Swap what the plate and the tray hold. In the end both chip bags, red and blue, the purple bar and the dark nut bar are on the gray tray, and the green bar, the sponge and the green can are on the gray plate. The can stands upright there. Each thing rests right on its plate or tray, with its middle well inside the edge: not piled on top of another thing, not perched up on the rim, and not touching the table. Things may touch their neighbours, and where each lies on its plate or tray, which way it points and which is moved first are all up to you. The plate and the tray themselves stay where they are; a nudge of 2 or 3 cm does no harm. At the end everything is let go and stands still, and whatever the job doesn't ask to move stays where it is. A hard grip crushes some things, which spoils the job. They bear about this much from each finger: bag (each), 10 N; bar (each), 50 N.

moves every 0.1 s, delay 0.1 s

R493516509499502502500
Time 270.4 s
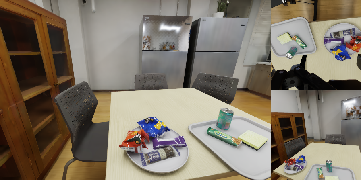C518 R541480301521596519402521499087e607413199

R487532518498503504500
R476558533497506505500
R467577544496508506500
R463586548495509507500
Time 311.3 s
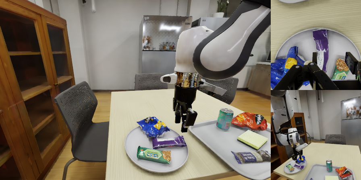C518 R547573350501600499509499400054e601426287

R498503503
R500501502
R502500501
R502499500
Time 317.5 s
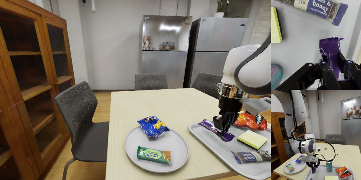C518 R593587353500600498409500459022e612428289

R496517502
R498504502
R498495502
R499494501
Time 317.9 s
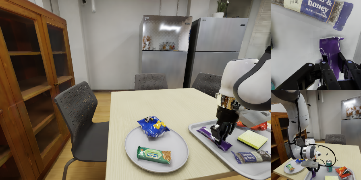C518 R593595352500600499408499460022e611434295

R499494501
R499494501
R499494500501500499524
R499494500501500499524
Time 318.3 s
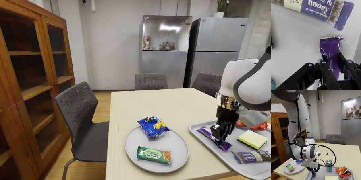C518 R593595352500600499408499460022e611434295

R499494500501500500524
R500494499501500500515
R501495498500500500506
R501496497
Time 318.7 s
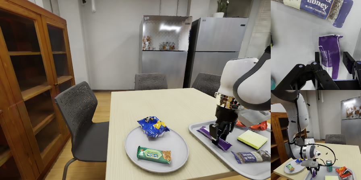C518 R592594353500600500408500460046e610434295

R501498496
R501499496
R500500497
hold
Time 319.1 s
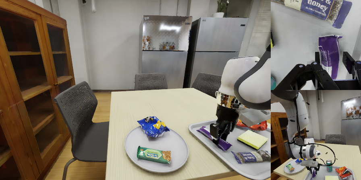C518 R592593353500600500408500460046e610433294

hold
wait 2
R500483500
R500466500
R504438503500500500540
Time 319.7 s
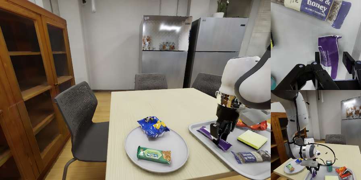C518 R592592353500600500408500460046e611432293

R508415505500499499540
R523411518499499499539
R536415529499498498530
R550447545499498499520
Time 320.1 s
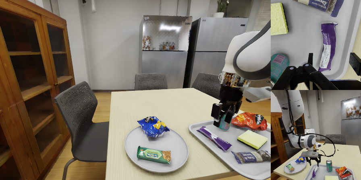C518 R595571358500600501408500461072e613422282

R557477560499498500512
R555502566
R551517569497499503500
R535522556497499503500
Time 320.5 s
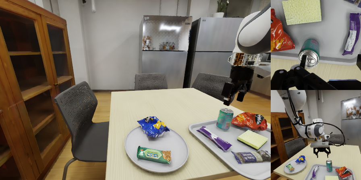C518 R611557370503600503408504461087e615419277

R521521543497498503500
R504517524498498502500
R494511509498498502500
R492507503
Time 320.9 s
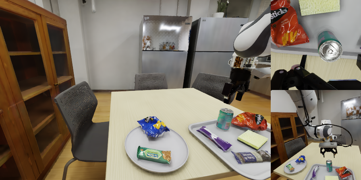C518 R620561382501600501407501462087e621426285

R493504502
R494504502
R496504502
R496504502
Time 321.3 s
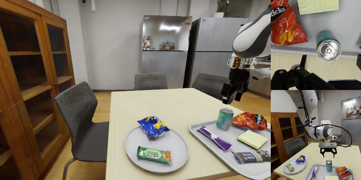C518 R619562382500600501408501462087e621427286

R496504502
R496504503
R497504504
R498503504
R500502504
